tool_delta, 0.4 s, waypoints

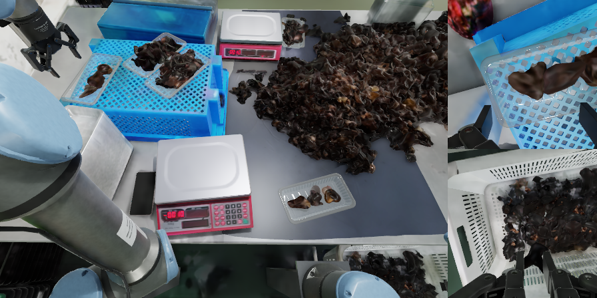R 687 771 -69, 0 100 0, 99 0 -12, 21. L -486 481 541, 0 100 0, 42 0 91, 87. Camera 759, 0 89 46, 100 0 0

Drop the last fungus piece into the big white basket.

R479506530500500500484 L500500500500500500499
